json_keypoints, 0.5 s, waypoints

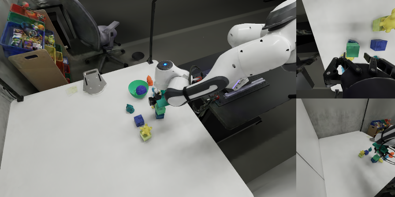R 498 -33 128, -2 -4 -100, 100 -10 -2, 75. Camera 774 399 894, -24 -54 -81, -91 41 0
{"arm": {"points": [501.0, -28.1, 247.4, 451.1, -28.7, 128.4, 545.4, -37.7, 126.7]}}

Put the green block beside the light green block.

{"arm": {"points": [493.0, -28.1, 203.0, 446.5, -24.5, 82.7, 540.7, -32.5, 83.2]}}
